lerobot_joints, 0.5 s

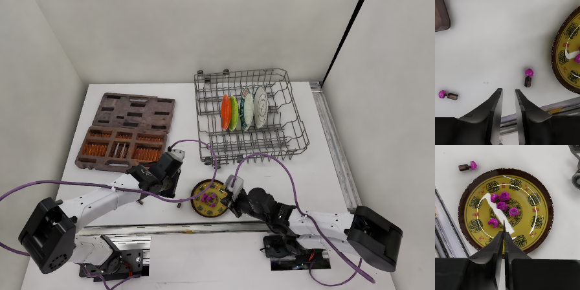R joints 54 55 4 26 0 0, 165 -81 64, 54 74 -41, 81 -59 0, 2. L joints -47 81 50 -35 -11 -24, 213 107 86, 43 -17 -89, -36 -93 1, 18. Camera -166 -9 984, 52 -7 -85, -10 -99 2
{"right_j1.pos": 54.0, "right_j2.pos": 54.5, "right_j3.pos": 4.2, "right_j4.pos": 26.0, "right_j5.pos": 0.3, "right_j6.pos": 0.1, "right_grip.pos": 3, "left_j1.pos": -47.0, "left_j2.pos": 80.5, "left_j3.pos": 49.8, "left_j4.pos": -34.5, "left_j5.pos": -11.2, "left_j6.pos": -23.6, "left_grip.pos": 21}

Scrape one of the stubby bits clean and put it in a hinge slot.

{"right_j1.pos": 54.0, "right_j2.pos": 54.5, "right_j3.pos": 4.2, "right_j4.pos": 26.0, "right_j5.pos": 0.3, "right_j6.pos": 0.1, "right_grip.pos": 0, "left_j1.pos": -55.1, "left_j2.pos": 85.2, "left_j3.pos": 43.7, "left_j4.pos": -26.0, "left_j5.pos": -15.1, "left_j6.pos": -31.7, "left_grip.pos": 42}
